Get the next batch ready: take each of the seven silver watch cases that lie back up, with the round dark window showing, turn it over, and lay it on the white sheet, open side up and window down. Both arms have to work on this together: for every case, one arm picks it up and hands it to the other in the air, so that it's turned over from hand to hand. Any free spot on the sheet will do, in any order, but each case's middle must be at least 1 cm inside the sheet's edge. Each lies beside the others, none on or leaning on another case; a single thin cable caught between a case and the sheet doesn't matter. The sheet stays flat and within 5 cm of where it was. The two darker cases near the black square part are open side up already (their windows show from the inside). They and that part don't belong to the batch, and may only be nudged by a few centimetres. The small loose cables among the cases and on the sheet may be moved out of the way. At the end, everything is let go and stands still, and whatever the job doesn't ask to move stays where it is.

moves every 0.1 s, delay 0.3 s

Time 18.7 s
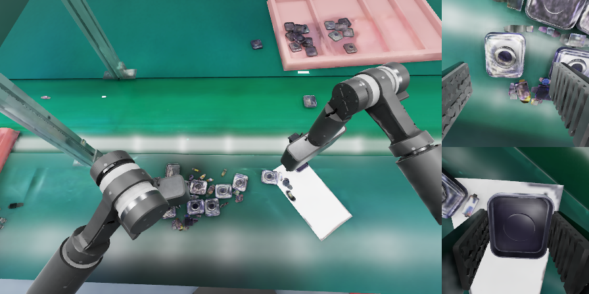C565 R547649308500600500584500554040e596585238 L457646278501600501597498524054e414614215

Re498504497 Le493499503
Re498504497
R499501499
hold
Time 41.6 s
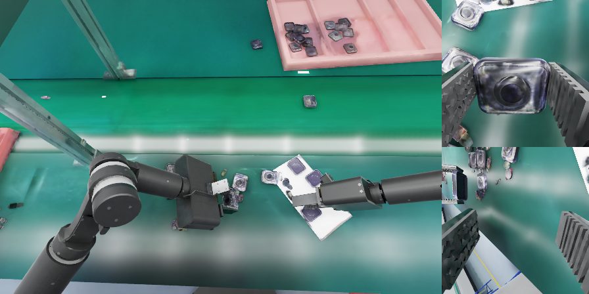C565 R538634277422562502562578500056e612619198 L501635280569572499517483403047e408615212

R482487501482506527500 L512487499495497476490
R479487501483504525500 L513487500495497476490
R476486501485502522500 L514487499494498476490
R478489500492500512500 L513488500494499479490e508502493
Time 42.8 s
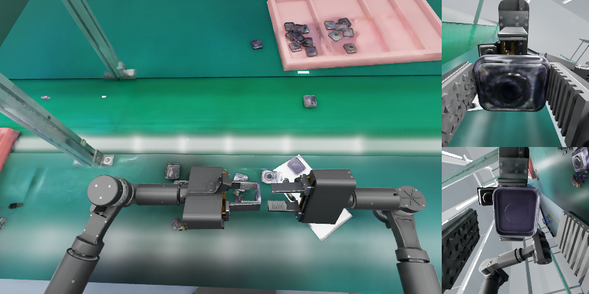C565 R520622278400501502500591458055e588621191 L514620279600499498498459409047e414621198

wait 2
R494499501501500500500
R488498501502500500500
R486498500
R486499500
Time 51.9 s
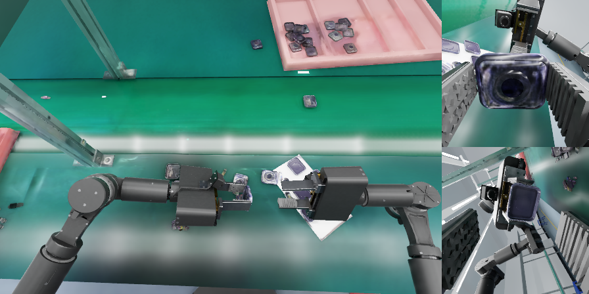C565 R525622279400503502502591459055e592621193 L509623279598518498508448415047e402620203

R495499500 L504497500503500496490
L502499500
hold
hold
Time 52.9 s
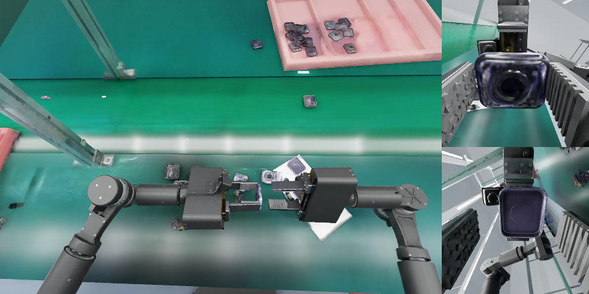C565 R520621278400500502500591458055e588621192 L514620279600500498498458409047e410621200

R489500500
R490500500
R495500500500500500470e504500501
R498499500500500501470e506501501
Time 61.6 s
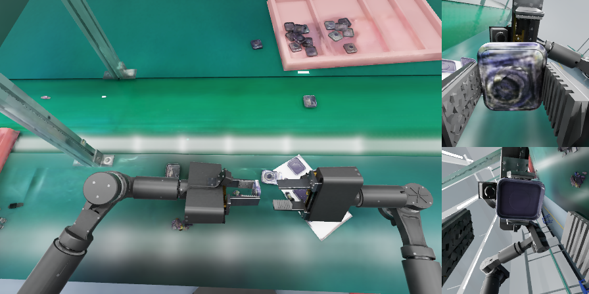C565 R523621279400500502499591458064e590621192 L513621281599510498503454411040e403619205

hold
hold
hold
hold
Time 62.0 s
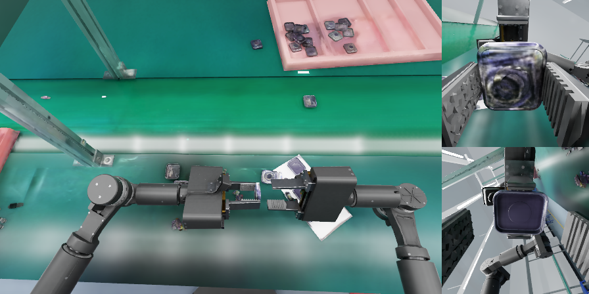C565 R520620279400500502499591458064e588621192 L514620279600500498498459409040e407621201

R495500500500500500494
R489500500501500500494
R486500500
R486500500
R488499500
R490499500
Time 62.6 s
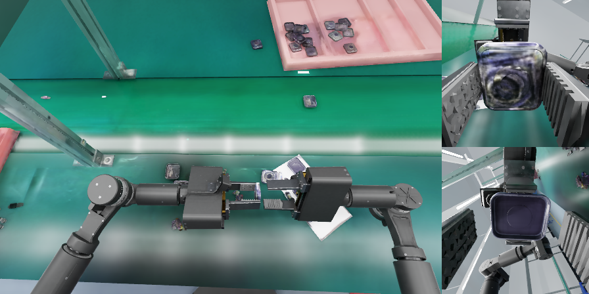C565 R517621279400500502499591459059e587620192 L514620279600500498498458409040e407621201

R495500500500500500473e505501500
R498500500500500500473e507501500
R500501499500500499485
R501500500500500500486
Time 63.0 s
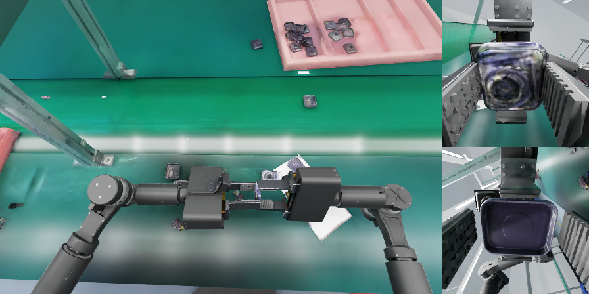C565 R512621279400500502499591459053e585620192 L514620279600500498498458409040e407621201

R500501499500500500486
hold
hold
hold
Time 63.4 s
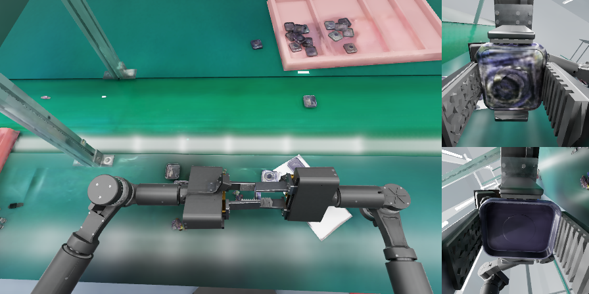C565 R512621279400500502499591458047e586620192 L514620279600500498498458409040e407621201

hold
L500500500500500500514
L500499500500500500512
L500500500500500500505
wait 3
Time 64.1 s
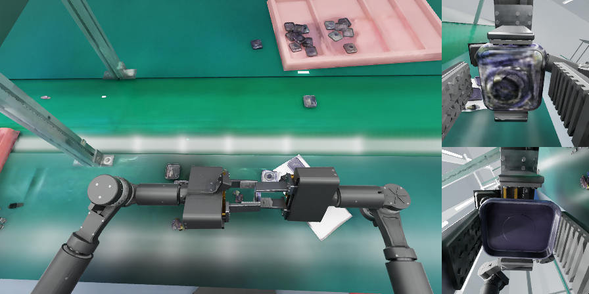C565 R512621279400500502499591458047e586620192 L514620279600500498498458409053e407621201

R509501500 L495501501
R518502500 L491501502
R528507500506499490490 L496507509502500504500
R536512499512499481490 L502513515504500509500
R538513499516498475490 L507512516506501515500
R535513498517496473490 L509510514508502519500
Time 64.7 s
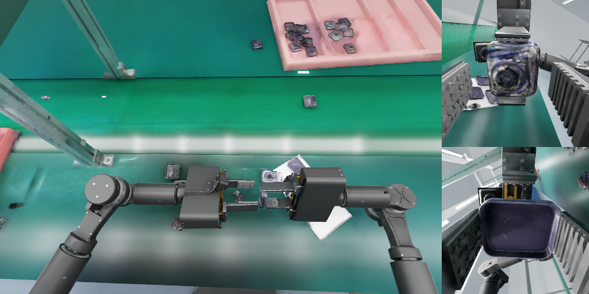C565 R517622279400503502502592460047e590621192 L512621280600500498499459409053e406620202

R533512499517493472490 L509508512510504520500
R532512499516492472490 L510508512509504520500
R533511500516490472490 L510509513509505521500
R533511499515489472490 L511509512509506521500
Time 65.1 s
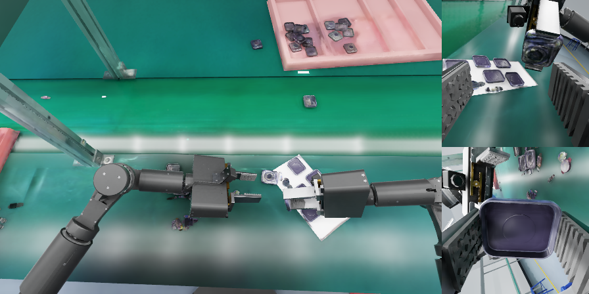C565 R531628277407538502537591481047e605621194 L515627286597524498506468406053e405616211

R533511500514487472490 L511509512509506521500
R532512500513486472490 L511507512509507521500
R532512501511485472490 L511508512508507521500
R531511500509484473490 L512508512507507520500
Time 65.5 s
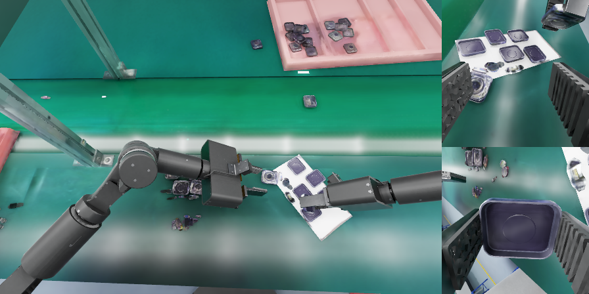C565 R544634276431572501572569507047e619617202 L519632291585553497507482402052e406607225

R530511500507483472490 L512508511506508520500
R530512500505483472490 L512508512506509521500
R531516500503484476490 L513510512505508519500
R533520500502486479490 L515512512504507516500
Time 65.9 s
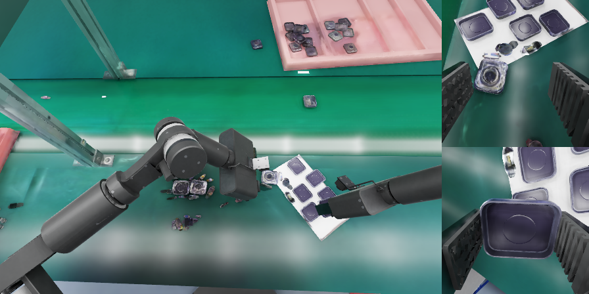C565 R558640275466594500589532534047e627609212 L523638295564577496500494400052e416594237

R525520499501493489490 L512514509502504508500
R514517499500499497490 L510514506
R508513500 L504513502
R503511499 L502510500
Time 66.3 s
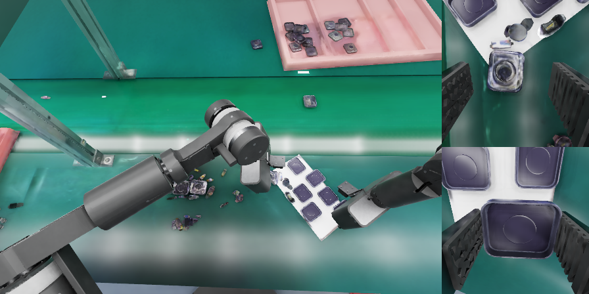C565 R571647275498600501584501554047e630602219 L528644299542590496490500400052e431580244

R501505499 L501505500
hold
hold
hold
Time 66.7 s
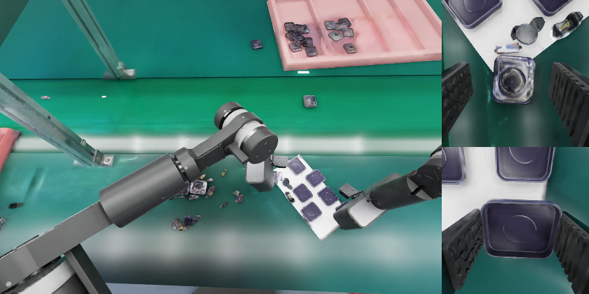C565 R573651275500600501584500554047e632603217 L529648301541591496490500400052e436578244

R499505500 L502506499500504500500
R499510500 L503511499500507500500
R500512499 L503512500500504500500
R500512499 L502512500500502500500
R500509499 L501510499
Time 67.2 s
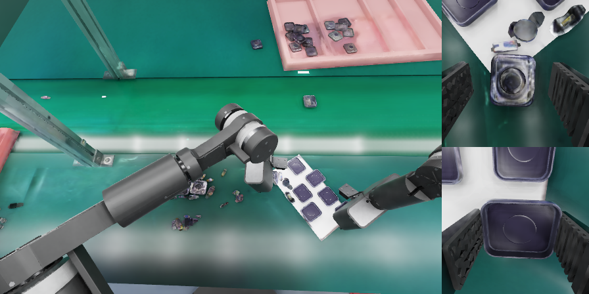C565 R574653275500600501585499553047e632603217 L529651300541591495486501401052e437577244

R500506499 L500508499
R500504499 L500504500
R499503499 L500502500
R499501500500500500514 L500501500500500500472
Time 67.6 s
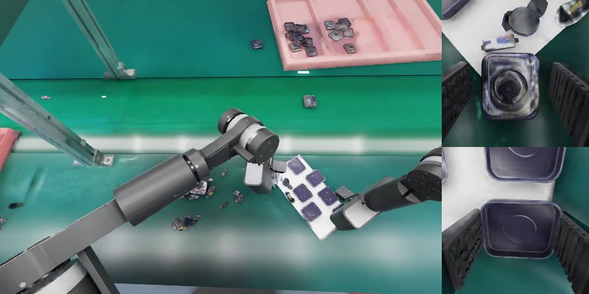C565 R574657275500600501585499553047e632604215 L530655300541591493483501402052e441576244

R500500500500499500508 L500501500500500500472
L500500500500500500485
L500500500500500500485
L500500500500500500485
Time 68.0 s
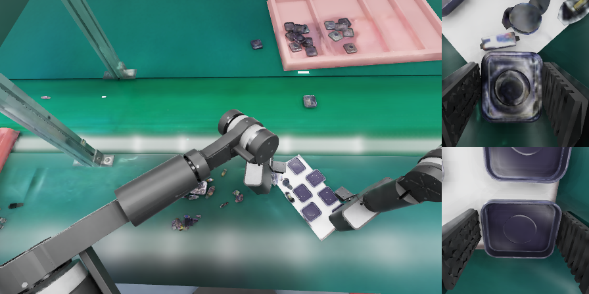C565 R574658275500600501584499554055e632604215 L530656300541591493483501402040e441576243

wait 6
R499492500 L500496500
R497483500 L500491500
R487474501501506509500 L498483499500499499490
R478467503501512518500 L497477497500498497490
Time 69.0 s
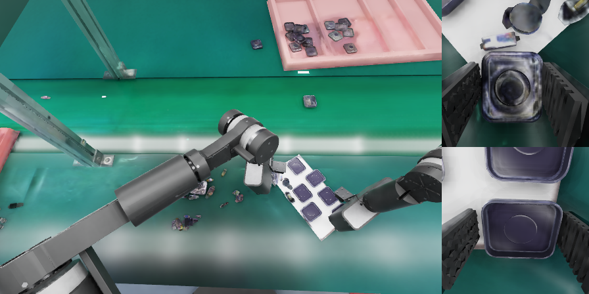C565 R574658274500600500584499554056e632604215 L530656300541591493483500402040e441576244

R479471502500515523500 L495475496499495490490
R479477501499517527500 L493477493498492484490
R480481500496517528500 L489480491497491481490
R480482499494516528500 L489482490496491481490
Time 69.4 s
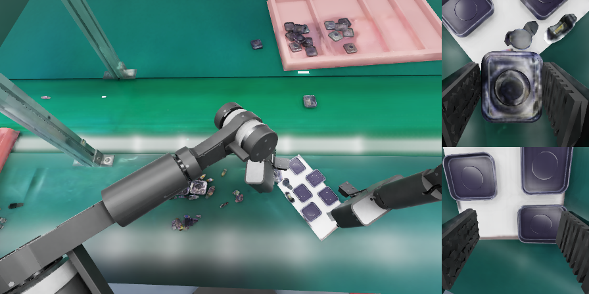C565 R567646275483598502588515545056e632606214 L531647299546589494485501401040e435580243

R479482500493515528500 L489483490495492481490
R478483500491515528500 L489482489495492480490
R477483500489514528500 L489482488494492480490
R476483499488512528500 L489484487493493481490e475527470
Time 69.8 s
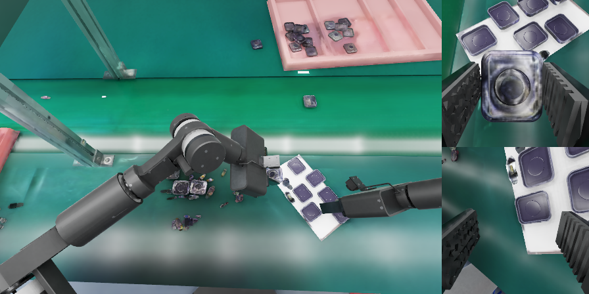C565 R556635276441580507580557519056e630614201 L528635295571570497499497400040e417596235

R475483500487510529505 L490483488493493481490e480525469
R475483500487509529505 L489483488493494481490
R474483500485507529505 L489483487493494480490
R474483499484505530500 L489483487493494480490
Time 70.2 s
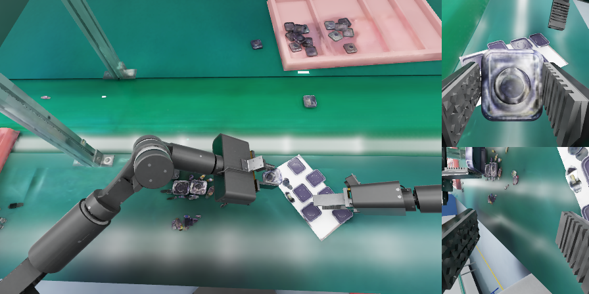C565 R547628276416554509554584499057e622621192 L524627291587549499506488401040e408606225

R474482501484504530500 L489483487492495480490
R474483501484502529500e451500493 L490483487492496480490
R470481501487500526500e452497498 L490483488492497480490
R465478502489499523500 L491483488492498480490
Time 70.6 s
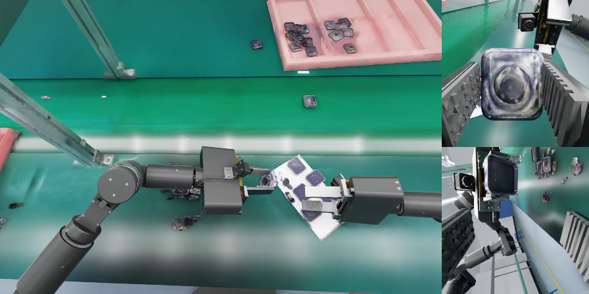C565 R536620277402515510512596476063e607624186 L520618286598521503508475403040e404616212

R473485502494499512500 L493487490494498484490
R480490502498500503500 L494489491494499487490
R487495501 L495493494496499491490
R491497500 L497495497498499494490
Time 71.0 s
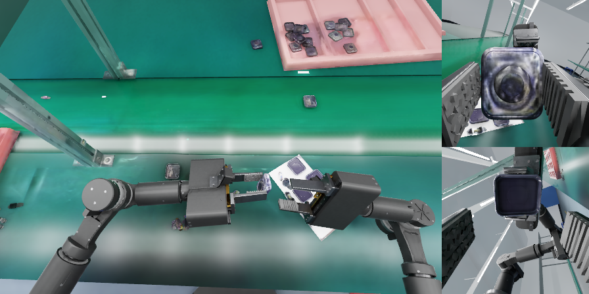C565 R523612277402481510479589459063e589623185 L515610281599490506502463407040e407622199

R496498500 L499498498499500497490
Le496500501
Le495500502
hold
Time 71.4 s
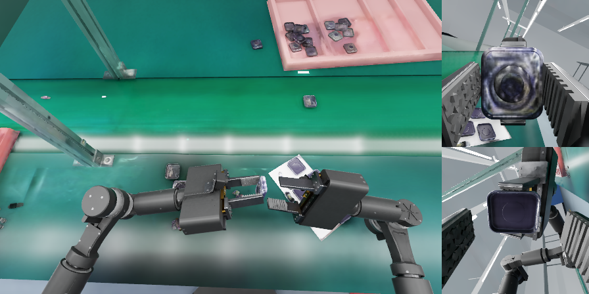C565 R520611278402482511479589459063e586623185 L514607279598481507499459409040e409623195

hold
hold
R494498501501500500495
R489495502502500500495
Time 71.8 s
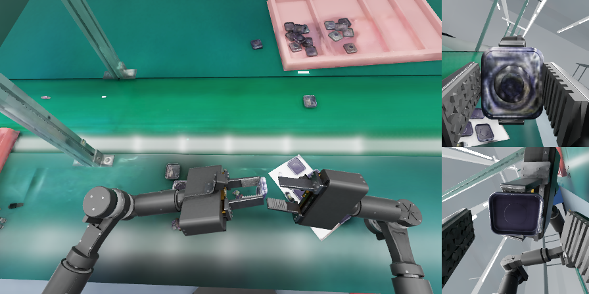C565 R520611278402482511479589459063e586623185 L514608279598481507498458409040e408623195

R487494502
R486495502
R488497501
R490498500e505501500
R495499500501500500473e507502500
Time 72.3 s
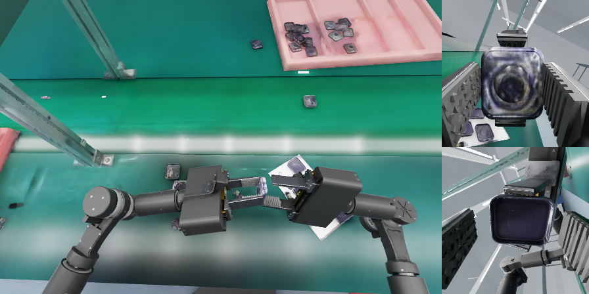C565 R516609278402482511479589460059e584622185 L514608279598481507498458409040e408623195

R499501499501500499473
R500500500500500500485
R500500500500500500486
R500500500500500500486
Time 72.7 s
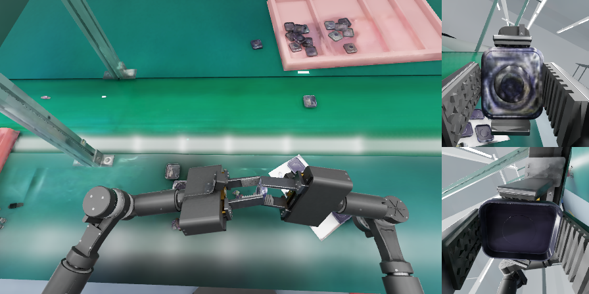C565 R512608279402482510479589461047e584622186 L514607279598480507498458409040e408623195

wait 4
L500499500500500500514
L500500500500500500512
L500500500500500500505
hold
hold
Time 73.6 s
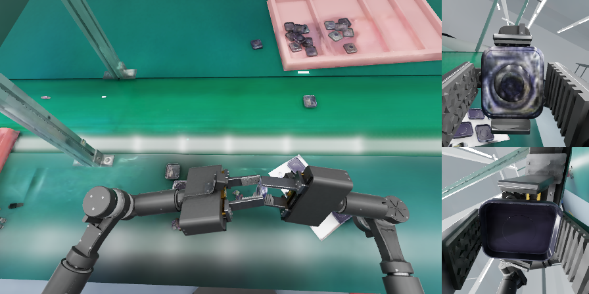C565 R512608279402482510479589461047e584622186 L514607279598481507498459409049e408623195

hold
R510504499 L496501500
R519507497501500499490 L493501500
R526515495507501487490 L487502499
R530521493512502475490 L483502498
R530521492515500470490 L477502498
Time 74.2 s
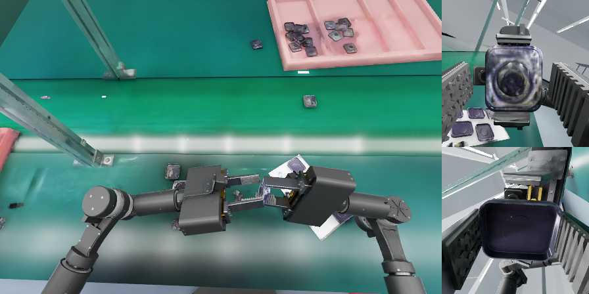C565 R515609278402482510479590461047e588623185 L513608279598481507498458409052e407623194

R527520492516498468490 L473501498
R525519494517495468490 L475501498
R525518494516493468490 L479501499
R525518494515492468490 L485501499
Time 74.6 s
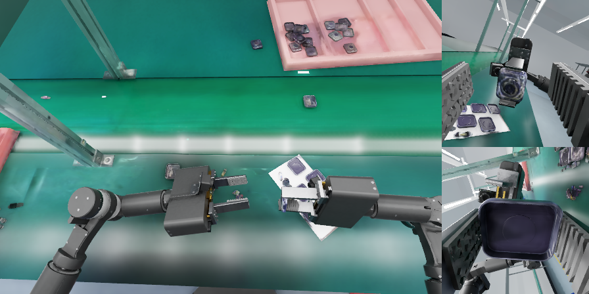C565 R525617275402515511512596477047e601624185 L505608278598481507498459409052e403624193

R525518494515490468490 L489501499
R524517494513487468490 L495500500
R524517495511486469490
R523517496510485469490
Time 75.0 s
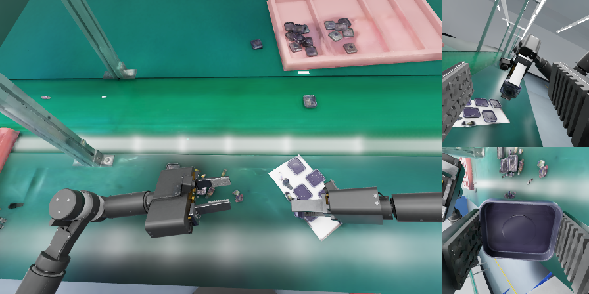C565 R536626272419557509558582501047e617621192 L498608278598481507499459409052e398624192

R523517495508483469490
R521516496506482470490
R521517496504482469490
R521521495502483473490
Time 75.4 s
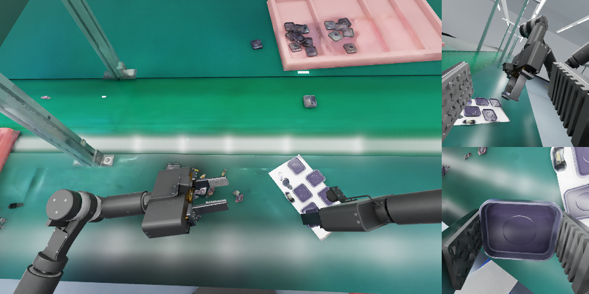C565 R546635269452588505585545526047e625613205 L497608278598481507499459409052e398624191

R522525494500484476490
R516522496500491487490
R508518498500497497490
R505515498
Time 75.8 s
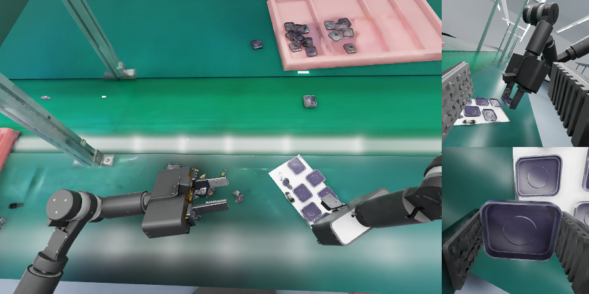C565 R556644266492600501587506550047e625605217 L497608278598481507499459409052e398624191

R503512498
R501505499
hold
hold
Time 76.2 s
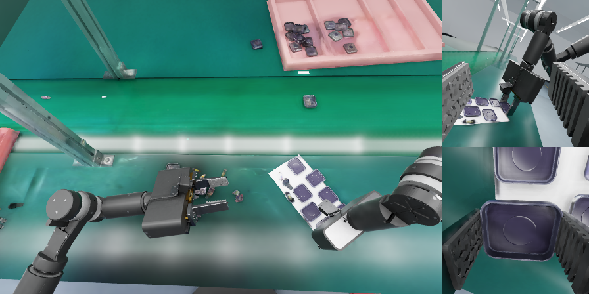C565 R559651265500600501584500554047e626604218 L497608278598481507499459409052e398624191

hold
R500505500
R501510500
R501513500
R500512500
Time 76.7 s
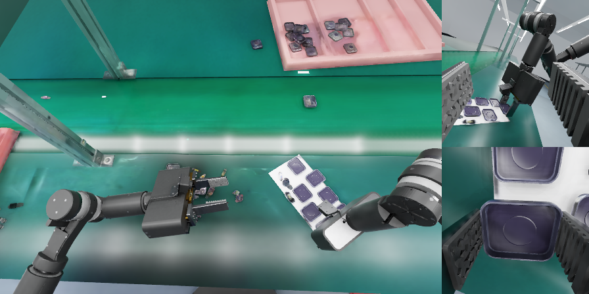C565 R559652265500600501584500554047e626605217 L497608278598481507499459409052e398624191

R500509499
R500507499
R500505499
R500503499
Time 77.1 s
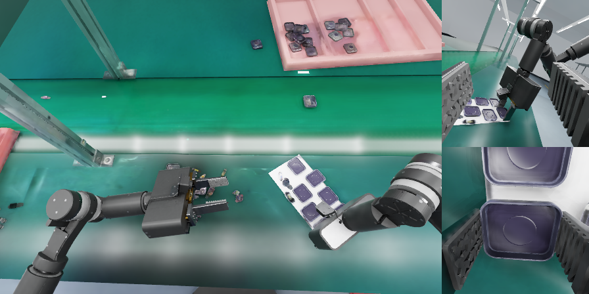C565 R560656266500600501584500554047e626605216 L497608278598481507499459409052e398624191

R500501500500500500514
R500500500500500500508
hold
hold
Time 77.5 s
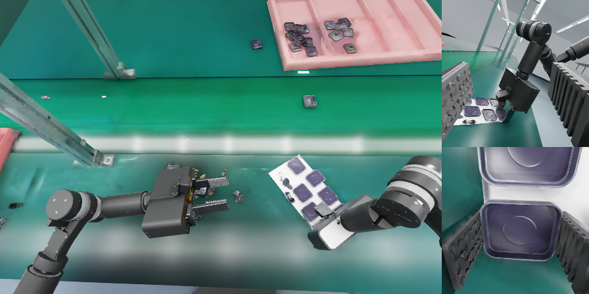C565 R559658265500600501584500554054e626606215 L497608278598481507499459409052e398624191

hold
hold
hold
hold
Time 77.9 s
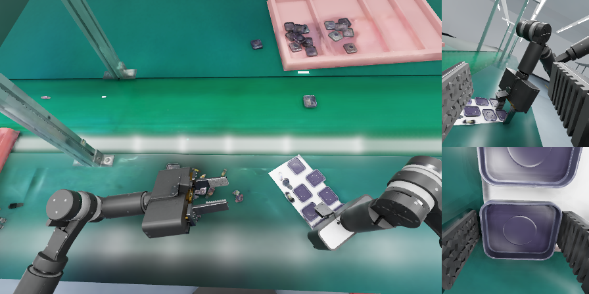C565 R560658265500600501584500554056e626606215 L497608278598481507499459409052e398624191

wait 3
R500492501
R500484501
R496471511
R493460520
R489456532
R486458540
R484458545
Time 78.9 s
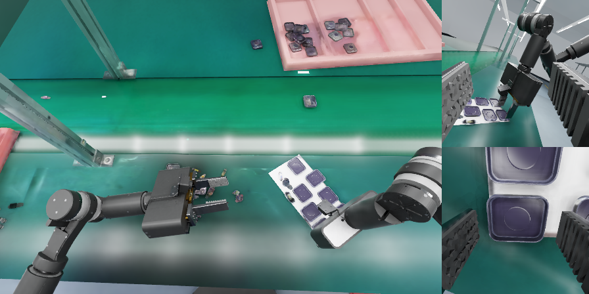C565 R559650267500600500584500554056e624603219 L497608278598481507499459409052e398624191

R483459546
R484463543
R485466541
R488475530e477477516
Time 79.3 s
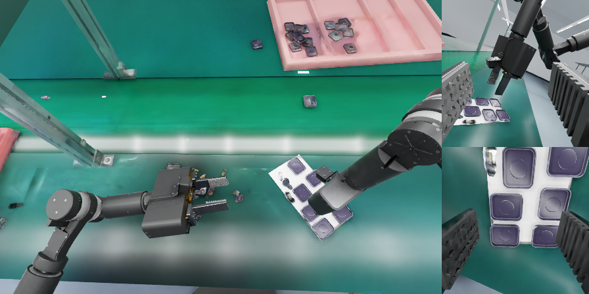C565 R555634283500600500584500554056e616592232 L497608278598481507499459409052e398624191

R491482520e483485510
R495492508
R498497502
hold
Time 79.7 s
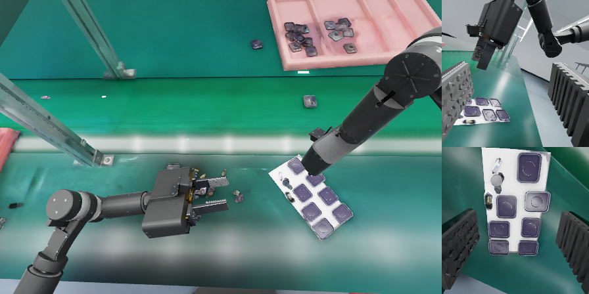C565 R550622298500600501584500554056e607581241 L497608278598481507499459409052e398624191

hold
hold
hold
hold
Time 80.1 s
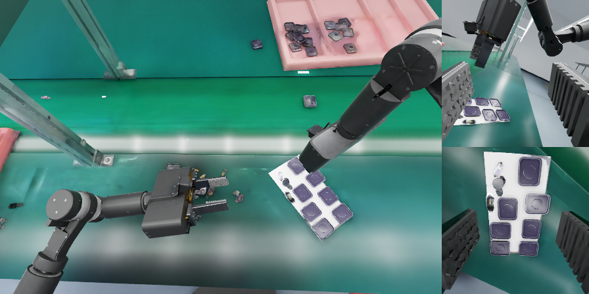C565 R549621298500600500584500554056e605580242 L497608278598481507499459409052e398624191

hold
hold
hold
hold
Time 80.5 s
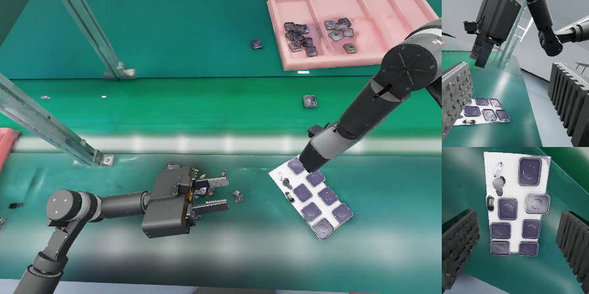C565 R549621298500600500584500554056e605580242 L497608278598481507499459409052e398624191

hold
hold
hold
hold
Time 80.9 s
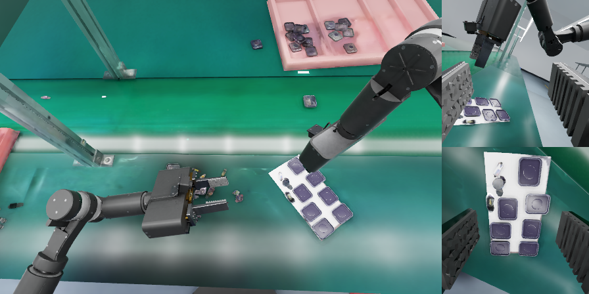C565 R549621298500600500584500554056e605580242 L497608278598481507499459409052e398624191

hold
hold
hold
hold
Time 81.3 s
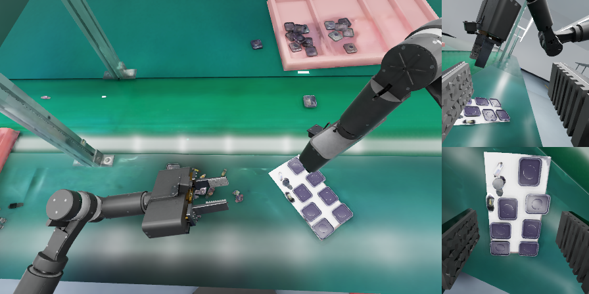C565 R549621298500600500584500554056e605580242 L497608278598481507499459409052e398624191

done
